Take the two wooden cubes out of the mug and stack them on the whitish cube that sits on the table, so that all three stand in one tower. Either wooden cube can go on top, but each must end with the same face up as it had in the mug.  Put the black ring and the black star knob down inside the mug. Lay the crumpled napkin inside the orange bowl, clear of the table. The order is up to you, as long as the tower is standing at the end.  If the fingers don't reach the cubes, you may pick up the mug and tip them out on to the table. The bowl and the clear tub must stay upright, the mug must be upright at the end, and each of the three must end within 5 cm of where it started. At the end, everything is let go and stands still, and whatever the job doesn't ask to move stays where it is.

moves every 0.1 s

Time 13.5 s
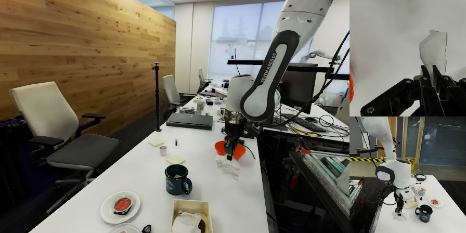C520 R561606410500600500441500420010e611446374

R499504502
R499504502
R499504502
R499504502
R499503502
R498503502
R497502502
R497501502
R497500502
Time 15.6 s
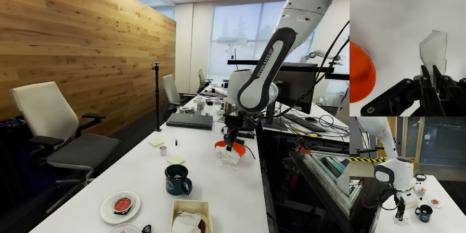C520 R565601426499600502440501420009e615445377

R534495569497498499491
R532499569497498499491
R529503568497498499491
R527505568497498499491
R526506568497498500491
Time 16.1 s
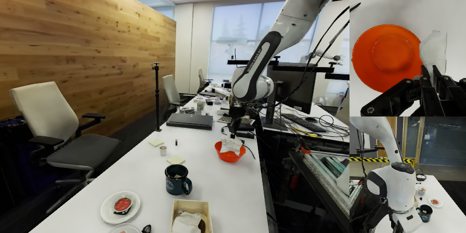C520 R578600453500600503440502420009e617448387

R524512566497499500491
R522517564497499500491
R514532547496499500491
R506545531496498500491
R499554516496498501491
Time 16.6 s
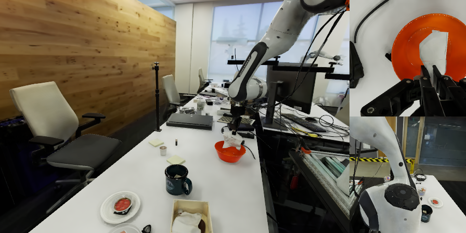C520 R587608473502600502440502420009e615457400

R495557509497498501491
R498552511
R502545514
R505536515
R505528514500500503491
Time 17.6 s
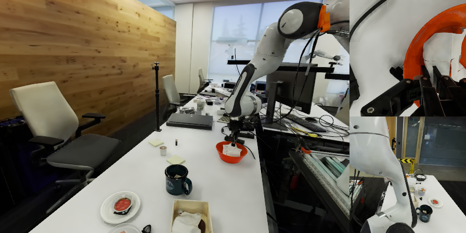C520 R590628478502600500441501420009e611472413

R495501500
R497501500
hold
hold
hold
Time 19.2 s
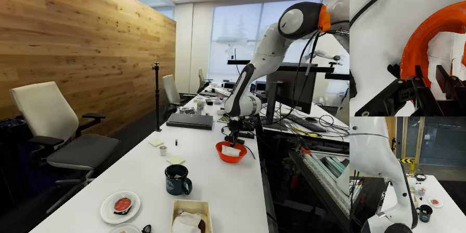C520 R589628479500600500441500419026e611472413

hold
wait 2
R500491500
R500482500
R496466495
R493451489500501501500
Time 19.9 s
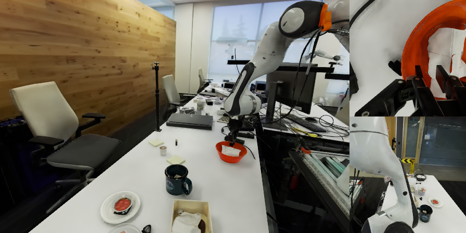C520 R588626480499600501441501419026e612470412

R478454466502501503515
R466462442502502505515
R456473425503504506519
R451481418505504507510
R452484418506505507507
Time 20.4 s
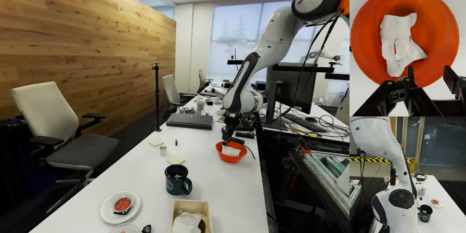C520 R571617462491599506441500419047e610461401

R453484421506505507500
R454483424507505508500
R454483426507505508500
R454483427507505508500
R453484428506505508500
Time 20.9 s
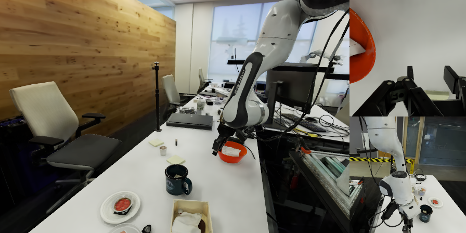C520 R551614434481597516438501422048e603458389

R452484429506505508500
R450485430506505508500
R449486430507504509500
R449488431507504509500
R449494434507505508500
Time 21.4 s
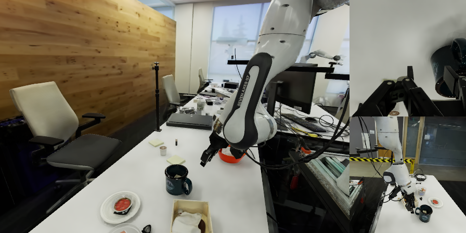C520 R533610405471592524436500423048e593460371

R447499438507505508500
R456521456506504507500
R466542473505503505500
R479558498503503503500e459557493
R485564513502504501500
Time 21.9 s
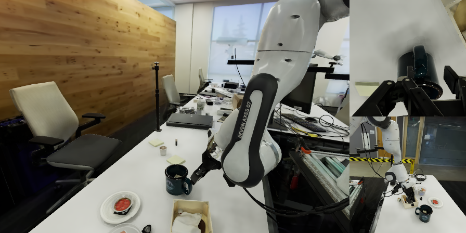C520 R522618389466589530434500425048e583470356

R485554517501503501500
R484541515
R484524509
R485511505500500503500
R488503502
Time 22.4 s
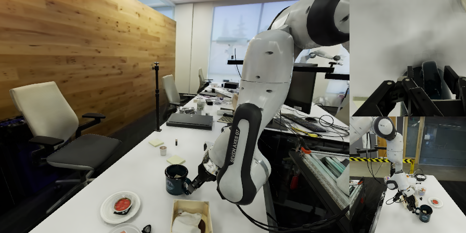C520 R520631393467589532433502426048e575482358

R490500501
R492499500
R492500499
R494500500
R497501501
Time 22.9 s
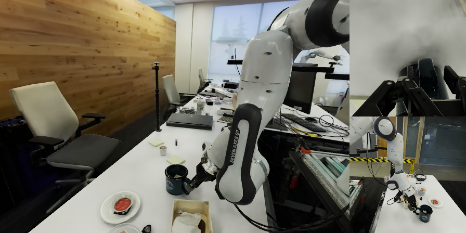C520 R518631393465588532433500426048e575483358

hold
hold
hold
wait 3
R496504503
R492509507
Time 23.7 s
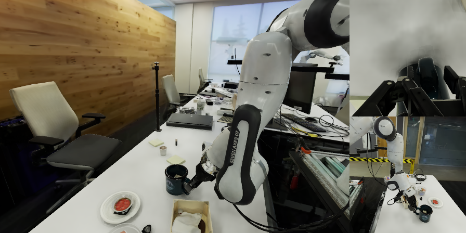C520 R517631393465588532433500426048e575484358

R491516509
R490523510
R492526509
R493525508e492523499
R495518505e494516497
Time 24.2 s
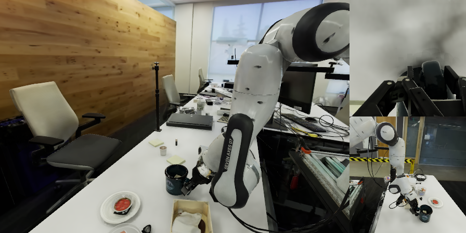C520 R514638397465588532433500426048e572490360

R497512502
R498506498
R498502496
R499501495
R500501496
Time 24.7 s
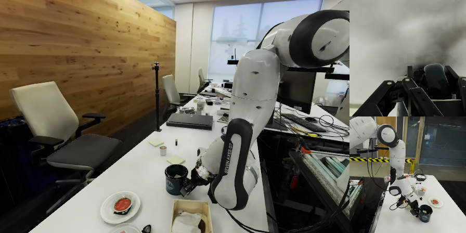C520 R514640398464588532433500426048e571492359

R501501497499501499460
R501500498499501499460
R501500499499501499460
R501499500500500499464
R502499502500500499473
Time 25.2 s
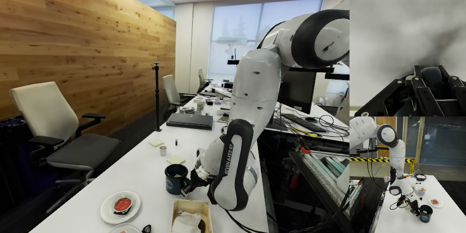C520 R513640397465588532433500426027e571492358

R502499502500500499473
R502499501500500500473
R502499501
R502499501
R502499501
R502499501
R505491500500502500490
R507483499500504500490
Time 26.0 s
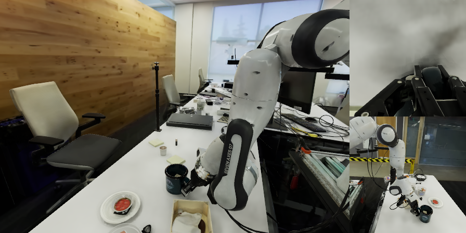C520 R514640397466588532432500427027e572491357

R518480494498511498490
R527478487497516497490
R536475479494522496490
R542473474493526495490
R544470473490529495490e529461429
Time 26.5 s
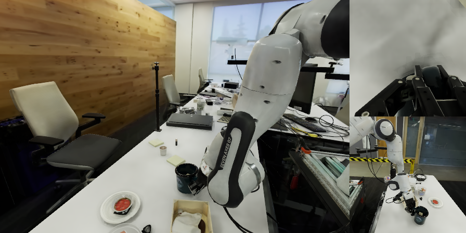C520 R524637395478592533417501444026e574486348

R544467473487530495490
R544465476485529496490
R545463481483529496490e535452479
R538464486483526497490e531452499
R530464489483523499490
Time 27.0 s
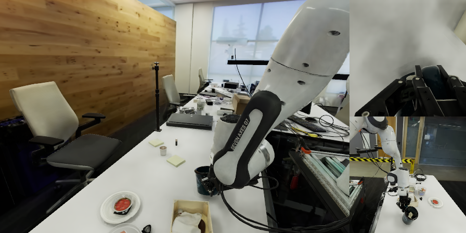C520 R542630385499599516402502479026e584474332

R521468491486517501490
R515472492489513502490
R507478495494509502490
R501482498497505502490
R497486500500503502490
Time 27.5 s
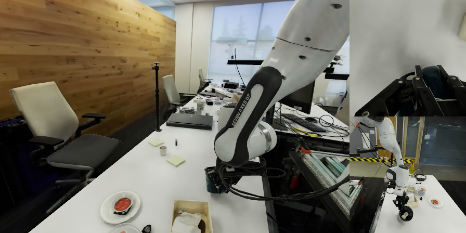C520 R548625383502600504400502492026e589466336

R495488501501502502490
R495489502502501502490
R494489503502501502490
R495489503
R496491503
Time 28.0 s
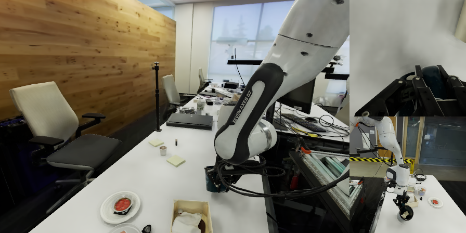C520 R547623382501600504400501494026e590464336

R498494502
R500497502
R500500502
R500501502
R500502502
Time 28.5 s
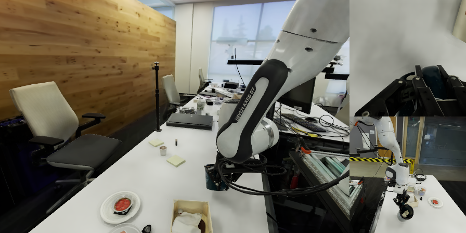C520 R547622383500600505400500494026e591463337

R499502502
R499502501
R499502501
R499502501
R499502501
R499502501
R499502501
R499499501495500500490
R499495500489500500490
R499487500477500499490
R498478498466499499490
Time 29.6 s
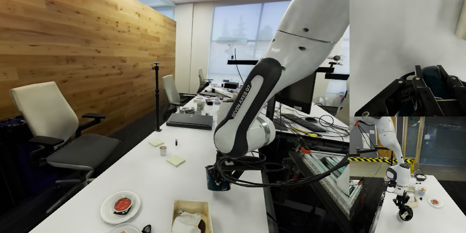C520 R549622383503600496400503494026e590462341

R494470500457499500490
R491465502452500502490
R490467505450500503490
R490472506450499502490
R491481508450499501490
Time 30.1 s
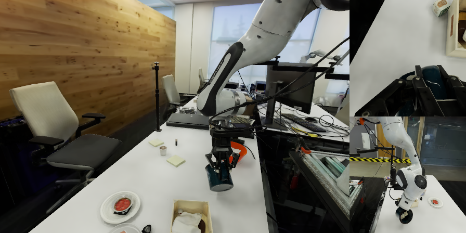C520 R549611386503582443400501496026e589463365

R491492509450498500490
R491499510450497499490
R491501512449496499490
R491497515448496499490
R491492518448497500490
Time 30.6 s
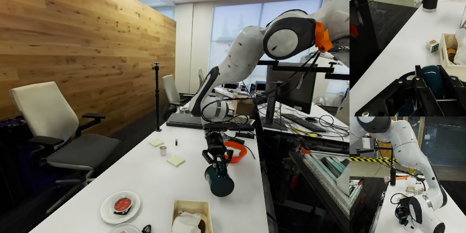C520 R548609391504539408400501497026e583488392

R491490520449497500490
R492488522450497500490
R493489519458496500490
R493490517466496501490
R492489512477497503490
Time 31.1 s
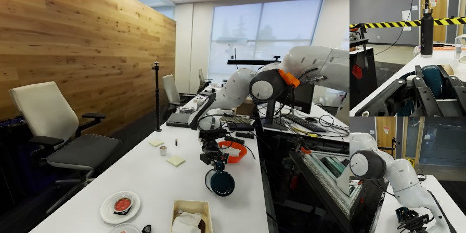C520 R548608398504493400400503496026e590521411

R492489506485497503490
R494489501490498503490
R494489499492498502490
R495487492496499502490
R497484486499500502490
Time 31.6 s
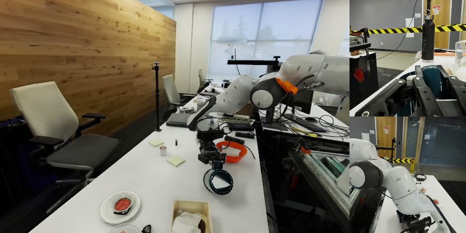C520 R547608399506490401400502494025e592529413

R498480477507500502490e483443488
R500476470514500503490e477414477
R503475464525500504490
R506474460532500504490
R506455456537498505490
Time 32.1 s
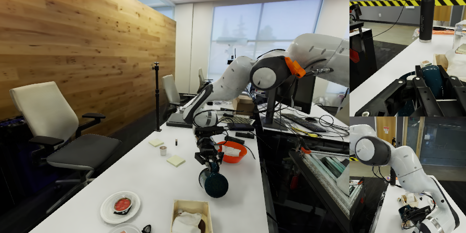C520 R541608394507519402400500493025e585506403

R509436449537496504490
R511444441536493504490
R515461434535491504490
R515484435535490503490
R508497444536489505490
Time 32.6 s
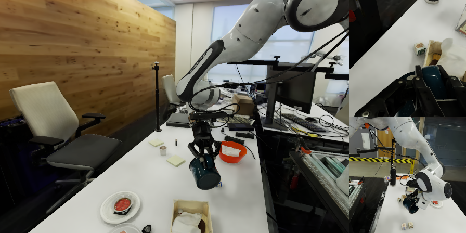C520 R533597380514566426402499480025e587468374

R499501459538488508490
R492499472538487510490
R490498482537486513490
R489499489537486514490
R489505498536485515490
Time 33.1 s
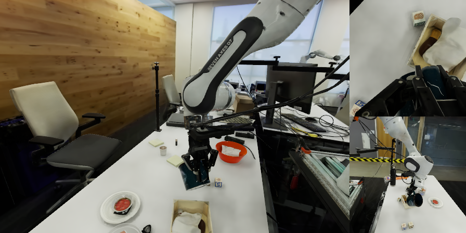C520 R525603371511595472407499463025e593457353

R489510505536484516490
R489519514535483518490
R488525522534482519490
R488531541533480520490
R486534557533478520490
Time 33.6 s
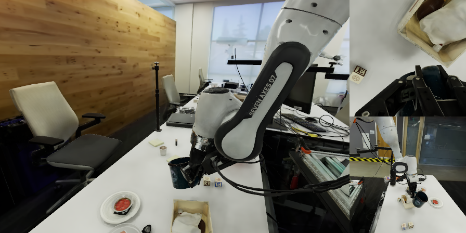C520 R518611377486598515417497444025e591461341

R488543565528478517490
R489551566523478514490
R492556550514483508490
R492558536508488504490
R490546521504492502490
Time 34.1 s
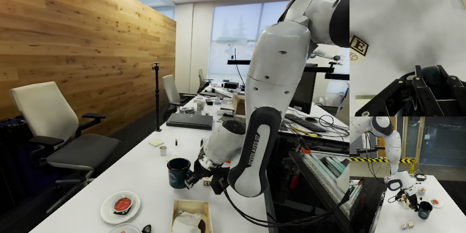C520 R517631395469590532428500430025e576481347

R487535510503493502490
R487518504502494502490
R489506502502495501490
R492499502502495501490e499503500
R496499502501496500490
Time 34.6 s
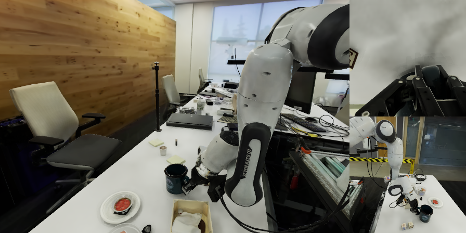C520 R514638396466589531431499428025e573489349

R498498503501497499490
R500498505
R500499505
R500499504
R500499503
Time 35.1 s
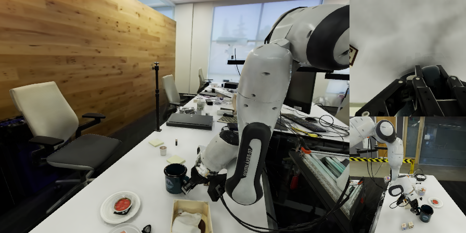C520 R514637397466589531432500427025e573490350

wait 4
R500503499
R500506499
R501509499
R501511499
R501510499
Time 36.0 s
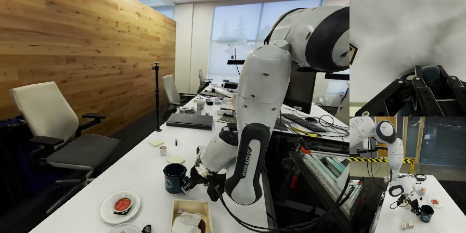C520 R513638397465588532432500426025e572490350

R502510499
R503509499
R504509498
R504509498500500499523
R504509498500500499523
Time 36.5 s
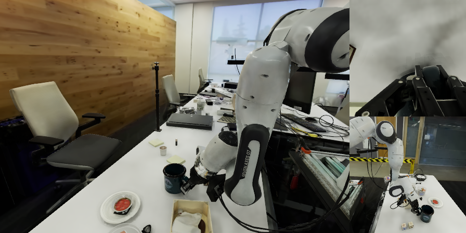C520 R513638397465588532432500426025e572491350

R504508498500500499523
R502505498500500500516
R500500497500500501507
R498497497
R498495498
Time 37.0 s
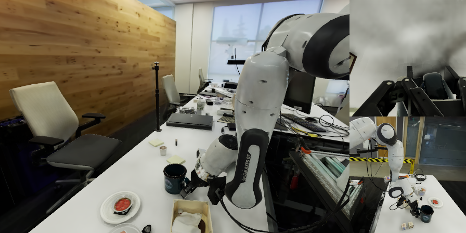C520 R514641397466589532433501426048e571493349

R499495499
R500496500
R501497500
R502497500
R502498500
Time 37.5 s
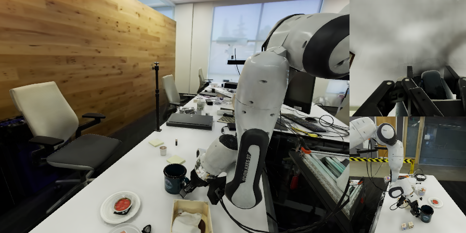C520 R513641397465588532433500426048e572493349

R507491494
R513485489
R523472479
R532462472
R535449481497502497500
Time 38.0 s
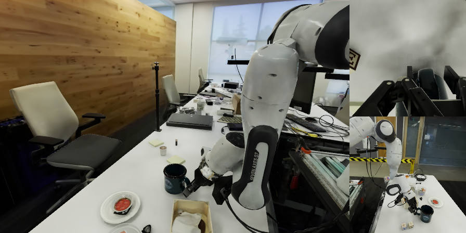C520 R517635393464588532432500426048e574487348

R536440493496503496500
R544449526491509492518
R554464553487514487518
R561478572483516484524
R562484581481516484514
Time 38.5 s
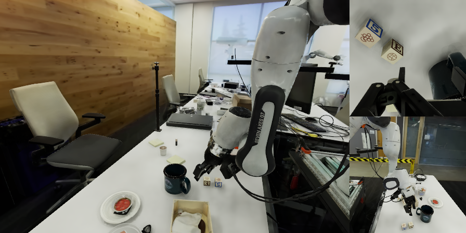C520 R532623406478594527422499438071e584469359

R560487580479516486508
R557488575478516487500
R552489572478516489500
R548490572478516490500
R546492572478515491500
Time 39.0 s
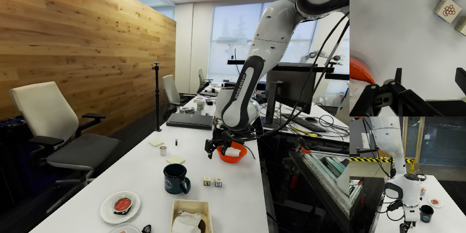C520 R555619436497600505409499459076e600461389

R546494573478516492500
R545495574477516493500
R544498575477517494500
R544502577476517495500
R545506580476517496500
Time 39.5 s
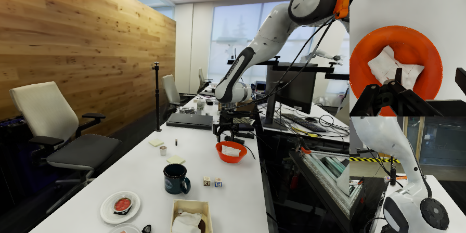C520 R573614464503597477402498482076e611465406

R546509582476517497500
R547510585476517497500
R544521581477516498500
R539530574480514498500
R526532556486509498500
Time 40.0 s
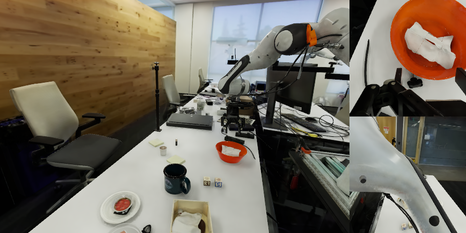C520 R592615488496587451400498504076e619486425

R511546543493505498500
R499553527497502497500
R496556504497501497500
R499556490498501496500
R502547485498501496500
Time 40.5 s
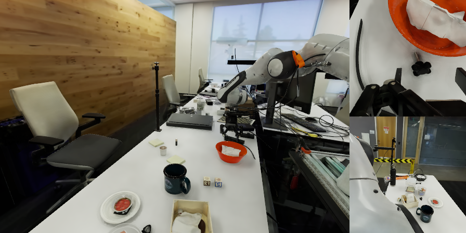C520 R592632493494584447400497506076e621507432

R504537487500501496500
R504524493500501497500
R505514497500501497500
R507509499500501497500
R507507501501502497500
